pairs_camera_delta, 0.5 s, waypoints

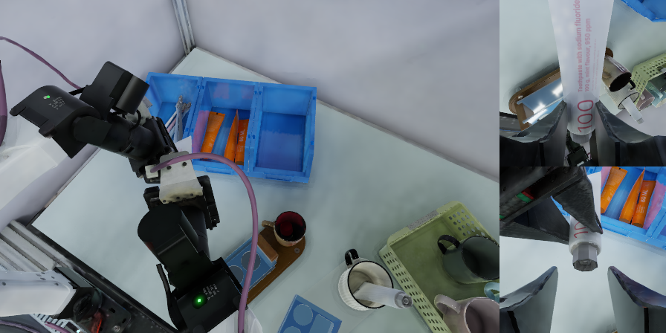R -117 53 589, -23 -61 76, 97 -22 11, 47. L -132 12 616, 43 23 87, 79 -57 -24, 23. Camera 770, -2 -45 -89

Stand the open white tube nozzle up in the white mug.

R: position x=+2 y=-10 z=-1 rotation rx=+1.8 ry=+0.4 rz=+0.9 grip=+1 | L: grip=-23
